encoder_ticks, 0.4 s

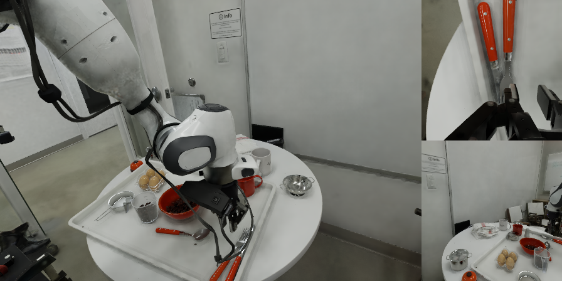R joints -17 39 -8 -117 10 155 -25, 525 -248 92, -1 -1 -100, 11 99 -1, 26. Camera 133 -518 585, 73 53 -43, 53 -84 -13
1859,2489,1959,720,2159,3814,1765,26

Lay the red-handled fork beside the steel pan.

1814,2426,1977,596,2169,3880,1714,27
